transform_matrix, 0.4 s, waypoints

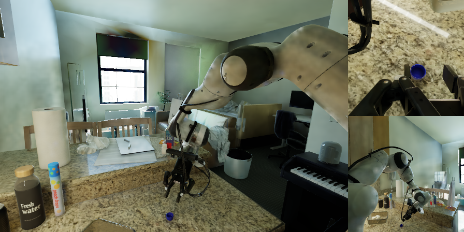R 529 159 77, -39 62 -68, 84 55 2, 51. Camera -4 465 539, 85 -49 -19, -49 -87 3
matrix: -0.383 0.837 -0.390 0.529 0.566 0.547 0.617 0.159 0.730 0.015 -0.683 0.077; gripper: 0.051

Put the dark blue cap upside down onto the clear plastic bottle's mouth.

matrix: -0.327 0.854 -0.403 0.525 0.549 0.520 0.654 0.155 0.769 -0.007 -0.640 0.067; gripper: 0.050
